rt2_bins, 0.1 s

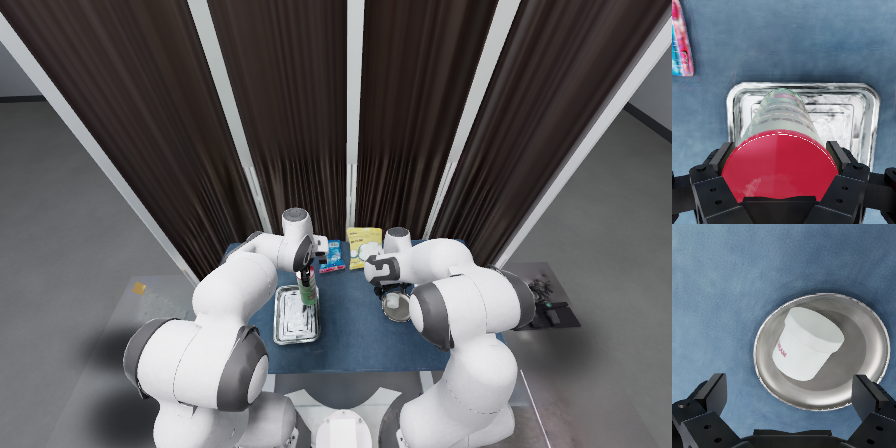R 445 -185 91, -19 -3 -98, 30 -95 -3, 85. L 454 143 229, 0 0 -100, -99 -12 0, 64. Camera -105 2 1150, 66 3 -75, 1 -100 -3

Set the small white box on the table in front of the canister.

0 128 128 128 128 129 128 0 128 128 128 128 128 128 184
